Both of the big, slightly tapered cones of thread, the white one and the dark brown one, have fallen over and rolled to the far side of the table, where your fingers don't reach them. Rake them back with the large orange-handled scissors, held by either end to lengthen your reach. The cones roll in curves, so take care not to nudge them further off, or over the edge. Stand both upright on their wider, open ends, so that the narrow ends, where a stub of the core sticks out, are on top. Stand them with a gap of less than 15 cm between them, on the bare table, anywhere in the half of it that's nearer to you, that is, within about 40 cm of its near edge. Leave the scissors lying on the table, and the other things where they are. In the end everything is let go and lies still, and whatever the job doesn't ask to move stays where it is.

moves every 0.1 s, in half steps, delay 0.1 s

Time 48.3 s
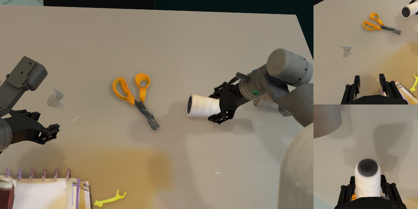C554 R559711395463590523495522403049e608652303 L469679358536569562586500450041e423603246

R502502498500500500491
R502502498500500500491
R503482494510492489490
R503462492517482481490
R498452489522478477490
R500456490524478478490e549498498
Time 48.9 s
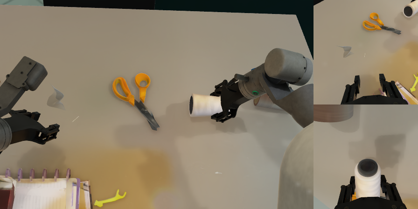C554 R560705394471591529507532406049e611653302 L469679358536569562586500450041e423603246

R496466485524478478490e555494499
R502474488525478474490
R492480487524476476490
R490490484522476477490
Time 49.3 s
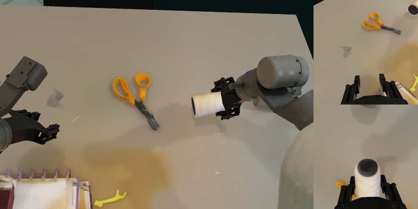C554 R560699392481590540528544415049e619653301 L469679358536569562586500450041e423603246

R491494482522478477490e535492500
R491494482522478477490e536488502
R492492485522478475490
R490490486522478477490
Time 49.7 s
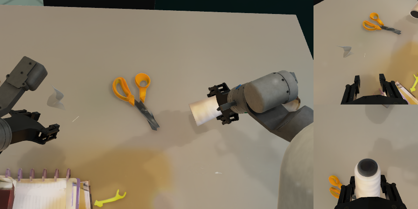C554 R559698389489585551548550428049e624652300 L469679358536569562586500450041e423603246

R488490484522476477490
R491494482522476477490
R489494480522478477490e526488504
R491496480522478477490e525486506
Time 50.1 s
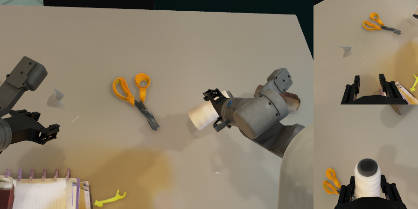C554 R557697385493578563566551445049e628651299 L469679358536569562586500450041e423603246

R490490484524476476490
R490492484522478477490
R489492482522478477490
R490492484522478477490
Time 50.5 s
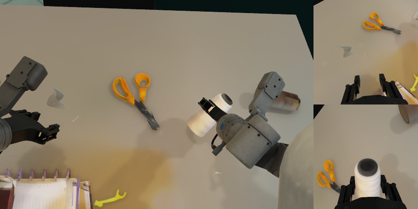C554 R556695383495567574582546464049e631649300 L469679358536569562586500450041e423603246

R489492482522476477490
R488492484522478477490
R491494482522478477490
R491494482520478477490
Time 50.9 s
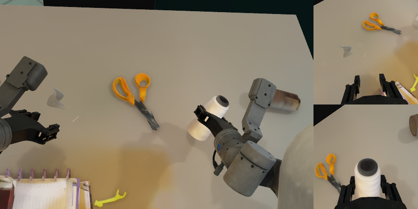C554 R554694379493555583592535485049e634648299 L469679358536569562586500450041e423603246

R492498485520478475490
R492500487522478477490
R494508487522478477490e510506487
R496514489522478475490e509508483
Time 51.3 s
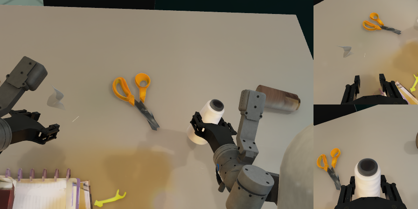C554 R552693377487542590598520505049e636647299 L469679358536569562586500450041e423603246

R498522488520480477490
R500522488518482479490
R501514494510488485490
R500512498505494493490
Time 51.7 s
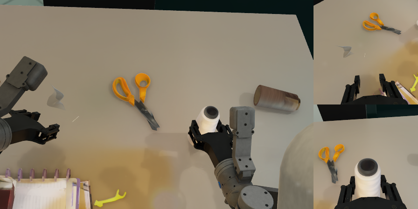C554 R551697375481534592598504519049e638648297 L469679358536569562586500450041e423603246

R500510502505496495490
R500514500505496495490e498512486
R496514497505496497490e497514483
R499512496
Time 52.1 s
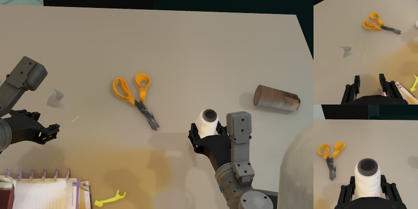C554 R551699375480531593598500521049e638649296 L469679358536569562586500450041e423603246

R498504498
hold
hold
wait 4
R500500500500500500524
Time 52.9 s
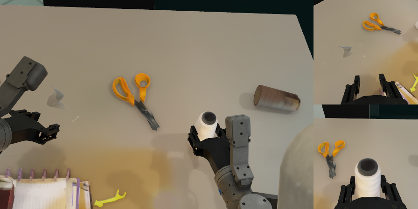C554 R551699375479531593598500522049e638650295 L469679358536569562586500450041e423603246

R500500500500500500524
R500500500500500500518
hold
hold
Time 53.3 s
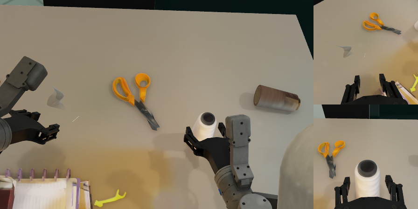C554 R551699375479531593598500522071e638650295 L469679358536569562586500450041e423603246

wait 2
R504488474
R510474449
R509484459
R513484460e523506469
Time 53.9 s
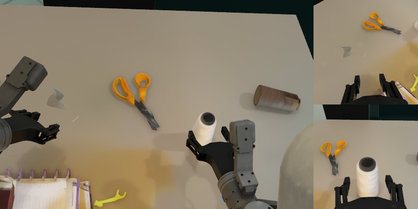C554 R552696368479531593598501522071e641650292 L469679358536569562586500450041e423603246

R520474451498502502500e531506460
R535480459490510513500
R546482479487514520500
R556484495484518524500
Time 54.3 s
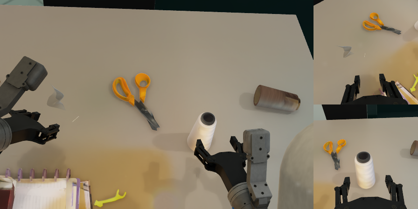C554 R558691362482534592598509516071e647650286 L469679358536569562586500450041e423603246

R559486499484520526500e535496457
R558486503484520526500e532498454
R559490499481522527500
R556488507484520526500
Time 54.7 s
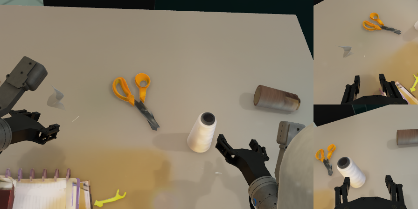C554 R569689362488543590596529500071e653648280 L469679358536569562586500450041e423603246

R553490513486520526500
R552492519486520526500
R549494520484520526500
R548496528484520526500e515490482
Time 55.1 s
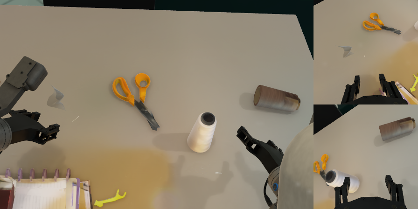C554 R579689365491551585587546482071e658644277 L469679358536569562586500450041e423603246

R546496532486520526500e511494484
R545502536484520526500
R546506540484520526500
R548504544486522526500
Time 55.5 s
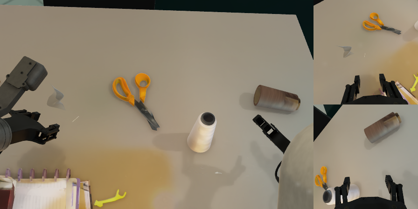C554 R586689371491560579573558464071e660643276 L469679358536569562586500450041e423603246

R548502544486522524500
R546504542484522524500
R544502544484520526500
R541502545486520526500
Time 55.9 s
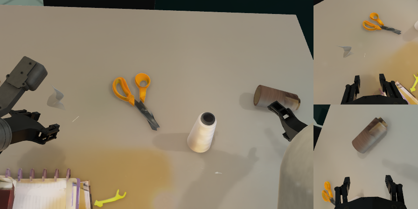C554 R595691379490568573554565446071e660643276 L469679358536569562586500450041e423603246

R544502544486520526500
R538504541486520526500
R536504540486522526500e477524504
R528506537484520526500e467532505
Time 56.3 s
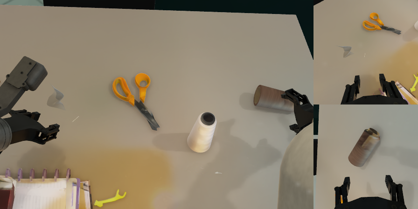C554 R602692387487573567533567433071e658644277 L469679358536569562586500450041e423603246

R525512530483520528500
R521514530483522528500
R520512528484520526500
R511504520491512517500e457534503
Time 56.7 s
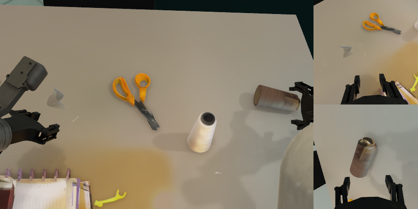C554 R606696392481578559510561422071e651649279 L469679358536569562586500450041e423603246

R510504516492512515500e449540502
R500512510489514520500
R506512513489512516500
R504502511494506509500
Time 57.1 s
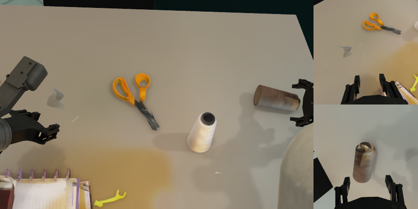C554 R608698395477580556497556418071e644654281 L469679358536569562586500450041e423603246

R504502511496506510500e465520506
R504504511494508511500e456524507
R501510508492510515500
R504506511492510515500
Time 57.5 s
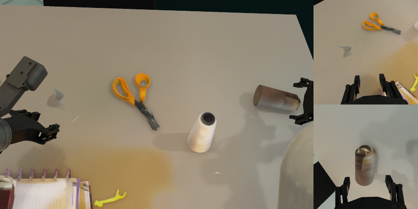C554 R609699397475581554489553416071e639657282 L469679358536569562586500450041e423603246

R503502509494506509500
R501498506e481506505
R500496502e484508501
R496496501
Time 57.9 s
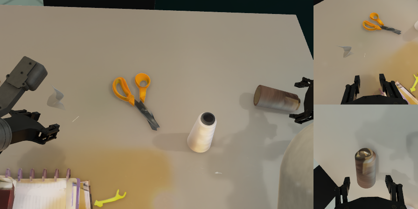C554 R609699398473581552484550415071e636657284 L469679358536569562586500450041e423603246

hold
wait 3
R499510508491498503500
R498522514483494503500
R492530523477496502500
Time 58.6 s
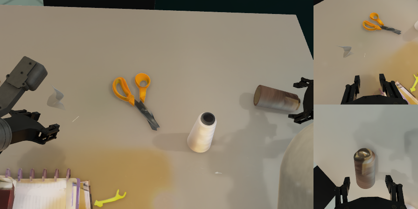C554 R609702399471583547486544412071e634655289 L469679358536569562586500450041e423603246

R486534526473498504500
R484532526475498504500e456464574
R486528524477498502500e454460570
R487520518483500503500
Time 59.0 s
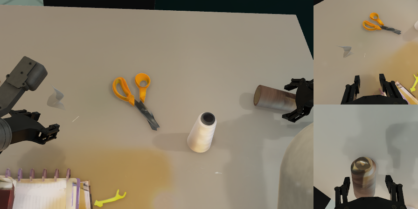C554 R607709403468590530486527405071e629649301 L469679358536569562586500450041e423603246

R492510515489500502500
R497506508494500501467
R497502504498500500468
R498500502500500500478
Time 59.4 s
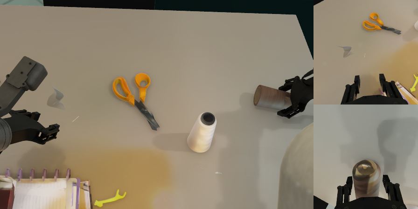C554 R606711404467591526486522404051e625645307 L469679358536569562586500450041e423603246

R498500500500500500489
R498500500500500500489
R498500500500500500489
R501482496510490489490
R501462492518480479490
R504456488520478475490
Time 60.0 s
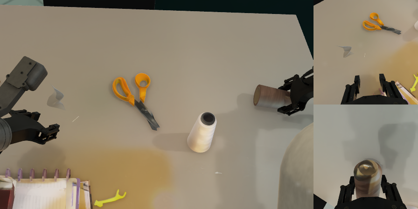C554 R606707404472591529494529404051e627647304 L469679358536569562586500450041e423603246

R502458486520478475490
R499468484520476475490
R495476483522476475490
R491486478522476475490
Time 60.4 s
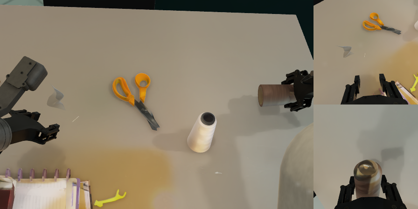C554 R605699402482590540516543411051e632651297 L469679358536569562586500450041e423603246

R488492476520476475490e549502463
R486496475520476475490e552494468
R488496476520476475490
R484498473520476475490
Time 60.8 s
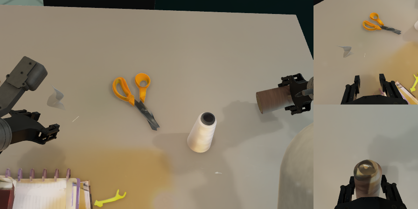C554 R602697398490585551538551423051e640652290 L469679358536569562586500450041e423603246

R484498475520478475490
R484498475518478477490
R484498475518476477490e536488476
R484496475520476475490e536486477
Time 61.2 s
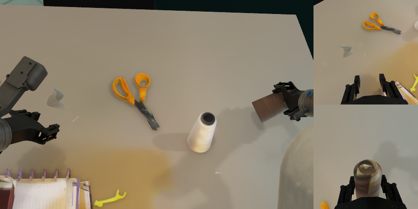C554 R599696394495578562558553438051e645652285 L469679358536569562586500450041e423603246

R486496473520476475490
R482498473520476477490
R484498473520476475490
R482498473518476475490
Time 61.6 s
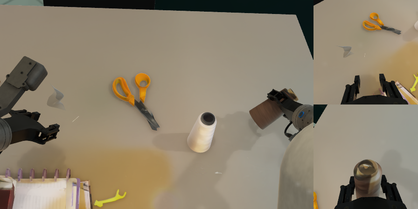C554 R596694389497568573576549458051e651650280 L469679358536569562586500450041e423603246

R482498475518478475490
R484498475520478477490
R482498473520476477490
R486500473518476475490
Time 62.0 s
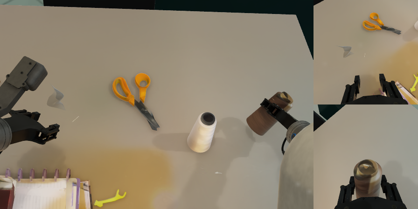C554 R592693385495557582589539478051e654648277 L469679358536569562586500450041e423603246

R484500475518478475490
R485502477520478477490
R485506477520476477490
R491514480518478475490
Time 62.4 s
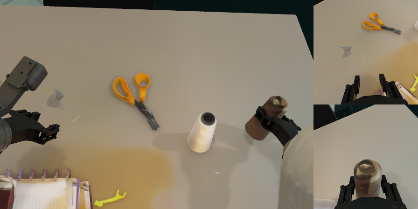C554 R588692381490544589597524499051e658646275 L469679358536569562586500450041e423603246

R493518483518478475490
R494522485518478477490
R498522486516480478490
R502518490510488485490
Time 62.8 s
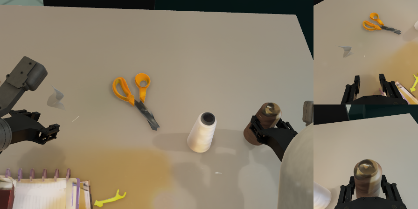C554 R586694378482534592598507517051e659644273 L469679358536569562586500450041e423603246

R505516495506494491490e500504490
R503516496503496494490
R501518496503498496490
R500516498503496496490
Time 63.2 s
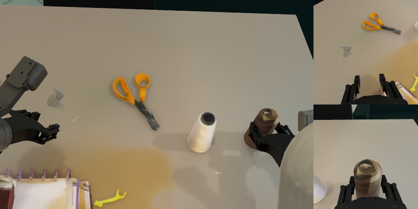C554 R586697378480531593598502520051e659645272 L469679358536569562586500450041e423603246

R500514498
R502506500
hold
hold
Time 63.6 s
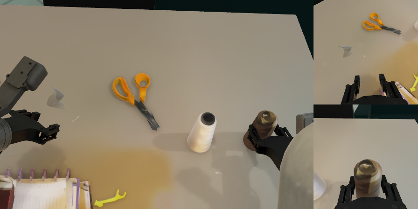C554 R586699378479531593598501522051e659645272 L469679358536569562586500450041e423603246

hold
R500500500502500498522
R500500500502500498522
R502502498500500500517
hold
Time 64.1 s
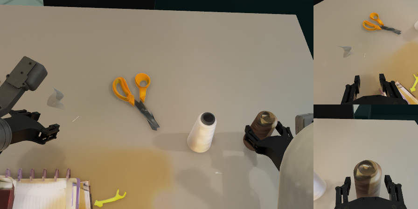C554 R586699378479531593598500522071e659645272 L469679358536569562586500450041e423603246

hold
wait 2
R506486475
R512472449
R510460437
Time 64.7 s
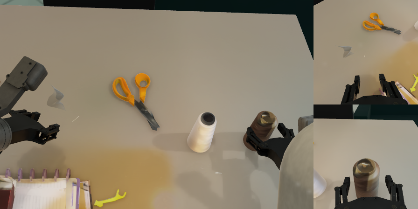C554 R587696373479531593598500522071e662642270 L469679358536569562586500450041e423603246

R508456437
R506440440
R503428442
R499452467
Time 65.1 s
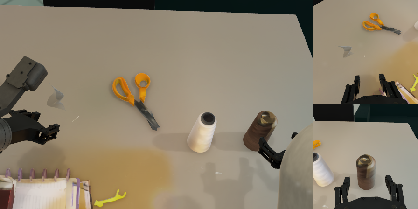C554 R589684361479531593598500522071e668635266 L469679358536569562586500450041e423603246

R498484489
hold
hold
hold
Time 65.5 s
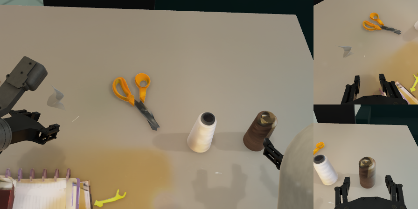C554 R589682360479531593598500522071e670632265 L469679358536569562586500450041e423603246

hold
hold
hold
hold
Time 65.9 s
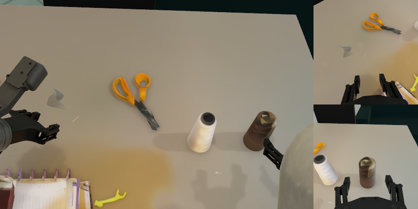C554 R589682360479531593598500522071e670632265 L469679358536569562586500450041e423603246

hold
hold
hold
hold
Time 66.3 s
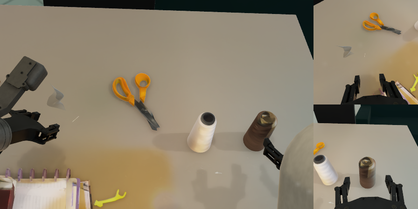C554 R589682360479531593598500522071e670632265 L469679358536569562586500450041e423603246

hold
hold
hold
hold
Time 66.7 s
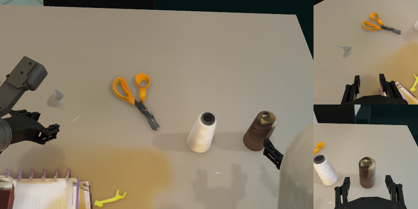C554 R589682360479531593598500522071e670632265 L469679358536569562586500450041e423603246

done
